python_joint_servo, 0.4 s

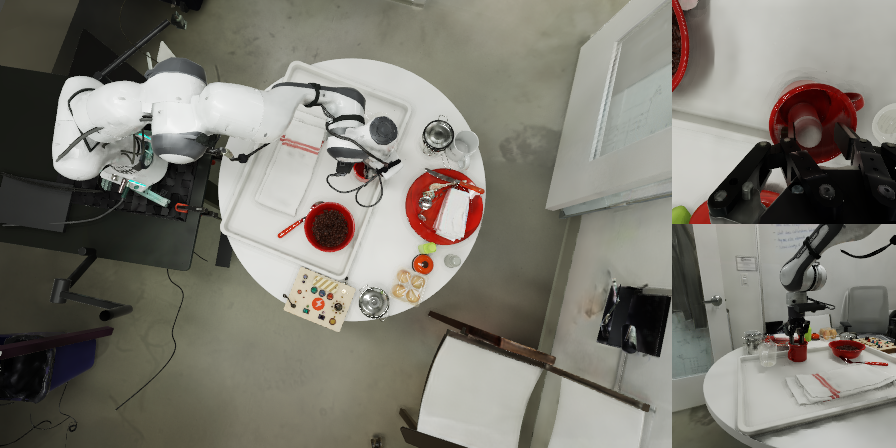R joints 6 51 3 -78 -1 127 7, 724 101 90, -3 1 -100, -2 100 1, 43. Camera 675 -247 1351, -2 11 -99, 99 15 0
arm.servo_j([0.097, 0.883, 0.047, -1.363, -0.020, 2.218, 0.128])
arm.gripper.move(0.043)

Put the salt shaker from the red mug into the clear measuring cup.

arm.servo_j([0.109, 0.901, 0.032, -1.379, -0.027, 2.276, 0.162])
